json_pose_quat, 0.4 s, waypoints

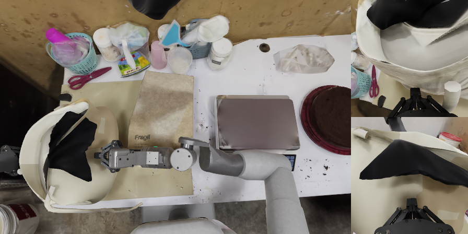R 281 226 336, 13 97 -22, 97 -8 23, 0. L 305 424 318, 43 -67 -61, -90 -23 -38, 0. Camera 174 8 975, 31 -2 -95, -7 -100 0
{"right": {"position": [0.281, 0.226, 0.336], "rotation": [0.354, -0.524, -0.578, -0.517], "gripper": 0.000}, "left": {"position": [0.305, 0.424, 0.318], "rotation": [0.109, 0.657, -0.610, 0.429], "gripper": 0.000}}

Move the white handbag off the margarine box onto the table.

{"right": {"position": [0.264, 0.246, 0.319], "rotation": [0.364, -0.514, -0.578, -0.518]}, "left": {"position": [0.297, 0.422, 0.301], "rotation": [0.116, 0.644, -0.616, 0.438]}}
